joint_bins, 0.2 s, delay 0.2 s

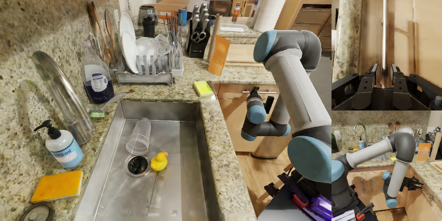R joints -213 -20 123 -270 -113 90, 485 -273 71, 54 -82 -20, -18 12 -98, 23. Camera 127 604 638, 61 -42 -67, -55 -83 1

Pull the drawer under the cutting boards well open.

129 129 128 127 127 128 1
